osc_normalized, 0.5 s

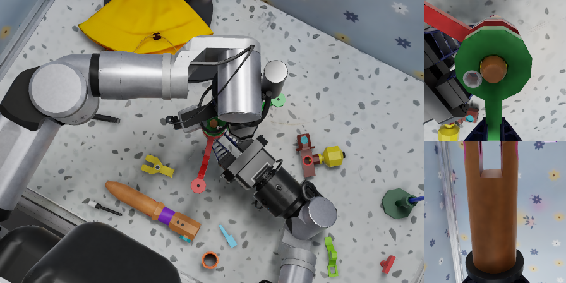R 401 18 172, 26 96 0, -96 26 0, 22. L 434 -23 244, 0 2 -100, 70 71 1, 12. Camera 191 -101 1317, 16 9 -98, 48 -87 0

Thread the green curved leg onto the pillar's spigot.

[0.000, 0.000, 0.000, 0.000, 0.000, 0.000, 1.00, 0.003, 0.001, -0.080, 0.000, 0.000, 0.000, 1.00]
